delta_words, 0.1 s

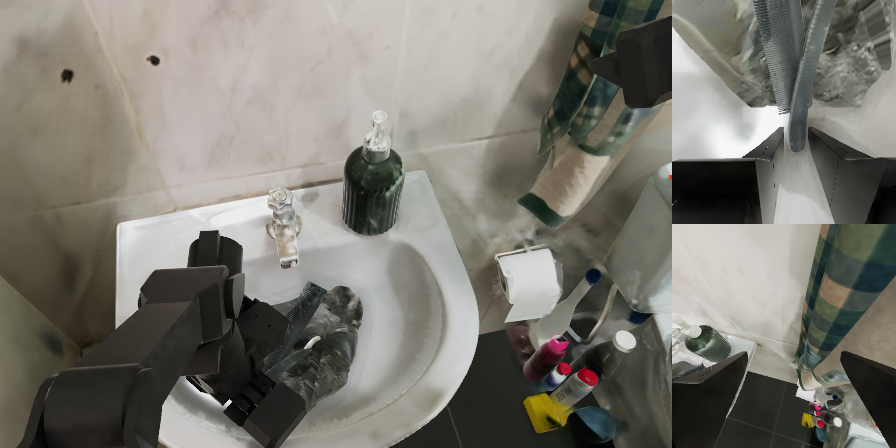R 289 315 403, -34 69 65, 89 1 46, 86. L -119 637 160, 2 100 -9, 78 -7 -62, 22. Camera 579, 0 84 55, 100 0 0

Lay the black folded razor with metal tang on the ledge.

R right 0 tipaway 0 L close 11
